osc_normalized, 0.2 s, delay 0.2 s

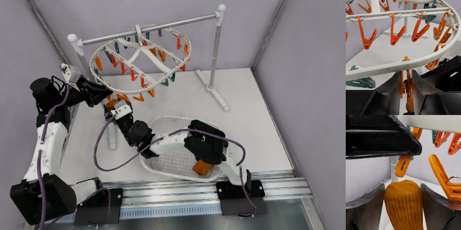R 304 211 289, 79 49 36, 52 -85 1, 52. L 320 214 356, 52 -85 -1, -85 -52 2, 15. Camera -174 -26 881, 56 -1 -83, -5 -100 -3

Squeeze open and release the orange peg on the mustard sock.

[-0.007, -0.003, 0.048, 0.000, 0.000, 0.000, 0.73, 0.000, 0.000, 0.000, 0.000, 0.000, 0.000, 1.00]
